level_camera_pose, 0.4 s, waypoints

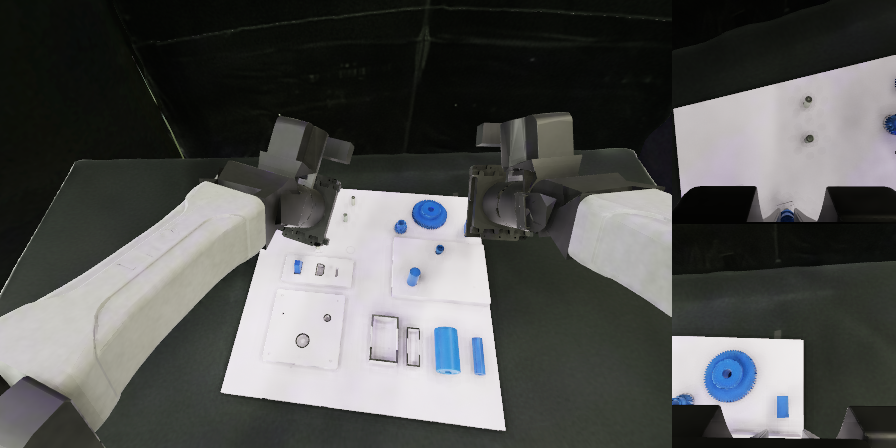R 213 469 306, 6 77 64, 100 -1 -9, 29. L -51 488 310, 21 82 53, 93 0 -37, 10. Camera 533, -3 82 56, 100 4 0
R553617327506577564600499491029 L487622328521582553593500463010

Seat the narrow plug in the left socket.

R553617327506577564600500491029 L487619328522581555593500463000
